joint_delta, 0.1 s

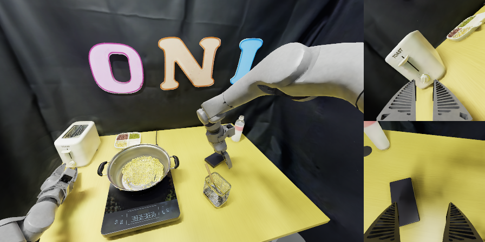R joints 37 -2 -154 -72 -135 27 -48, 470 -238 78, 16 -38 -91, -93 -36 -2, 119. L joints 82 73 36 -95 -38 -2 45, 407 549 60, 90 35 -27, 8 -74 -67, 44. Base. Camera -119 27 654, 86 -4 -50, -3 -100 4

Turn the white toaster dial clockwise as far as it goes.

R500500500500500500500501 L522506479490499499504501 B500500500
